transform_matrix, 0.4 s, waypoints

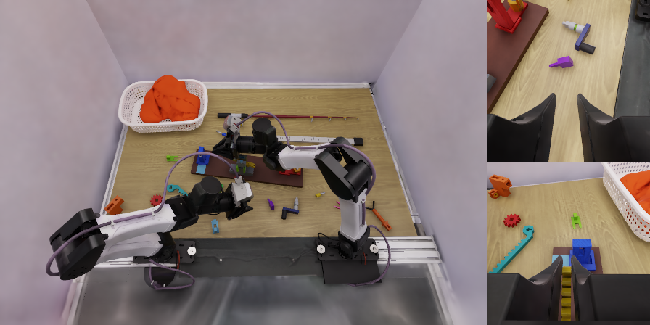R 320 138 144, 15 98 -12, 99 -15 -1, 10. L 130 22 105, 23 -89 -39, -97 -25 -1, 27. Camera -183 49 938, 49 -1 -87, -1 -100 1
right matrix: 0.030 0.989 0.146 0.320 0.117 -0.148 0.982 0.138 0.993 -0.013 -0.121 0.144; gripper: 0.010
left matrix: 0.091 -0.968 0.235 0.130 -0.375 -0.252 -0.892 0.022 0.923 -0.007 -0.386 0.105; gripper: 0.027

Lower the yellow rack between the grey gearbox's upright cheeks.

right matrix: 0.051 0.989 0.141 0.318 0.350 -0.150 0.925 0.140 0.935 0.002 -0.354 0.134; gripper: 0.009
left matrix: 0.093 -0.968 0.234 0.131 -0.378 -0.252 -0.891 0.022 0.921 -0.005 -0.389 0.106
